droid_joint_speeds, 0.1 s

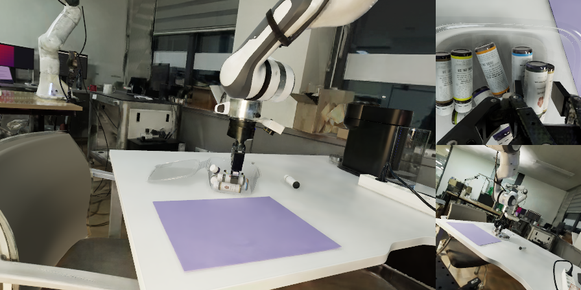R joints 1 51 10 -87 -10 136 -60, 691 118 42, -2 1 -100, -96 29 2, 39. Camera -11 384 275, 94 -28 -19, -25 -96 13

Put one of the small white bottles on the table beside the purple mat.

[0.02, 0.00, -0.02, 0.02, 0.02, -0.01, -0.01, 0.55]
